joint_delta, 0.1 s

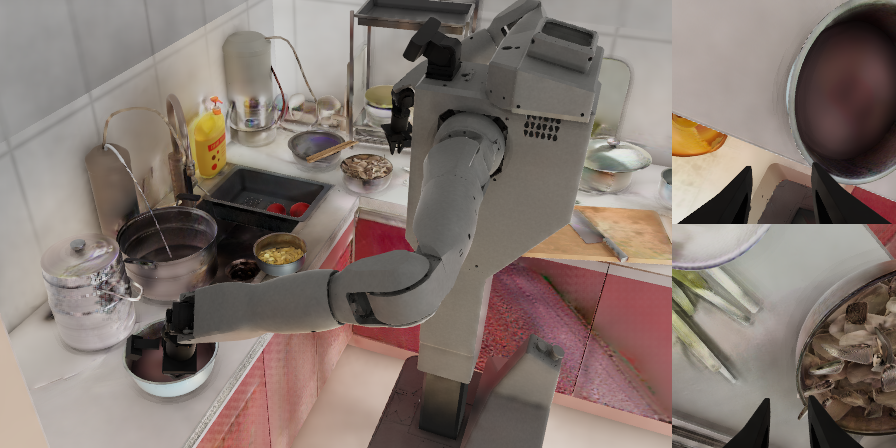R joints -22 -103 54 122 19 9 53, 350 -495 333, 8 -6 -99, 76 64 3, 23. L joints 66 98 -87 -91 132 48 -18, 457 663 371, 36 -16 -92, 46 -82 32, 36. Camera -241 1476 1434, 31 -76 -56, -93 -38 0

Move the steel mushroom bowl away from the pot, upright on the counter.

R497518486486491507536501 L500500500500500500500501
